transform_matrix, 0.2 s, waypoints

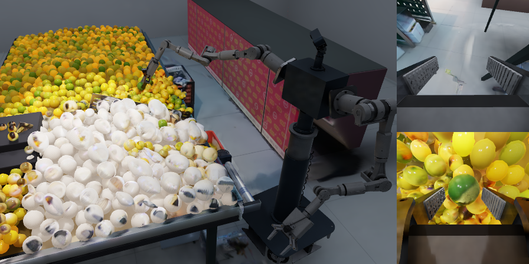R 646 -899 172, 47 -20 -86, -29 -96 6, 66. L 537 437 -95, 76 0 -65, 1 -100 2, 81. Base. Head -37 34. Camera 1271 1061 1150, -39 -73 -56, -88 48 0
right matrix: 0.834 -0.288 0.471 0.646 -0.218 -0.956 -0.198 -0.899 0.507 0.063 -0.860 0.172; gripper: 0.066
left matrix: 0.655 0.014 0.756 0.537 0.026 -1.000 -0.004 0.437 0.756 0.023 -0.655 -0.095; gripper: 0.081
base: 0.000 0.000 0.000
head: -0.649 0.600

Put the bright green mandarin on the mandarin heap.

right matrix: 0.832 -0.298 0.468 0.631 -0.231 -0.953 -0.197 -0.886 0.505 0.056 -0.862 0.201; gripper: 0.069
left matrix: 0.654 0.013 0.756 0.537 0.026 -1.000 -0.006 0.437 0.756 0.024 -0.655 -0.095
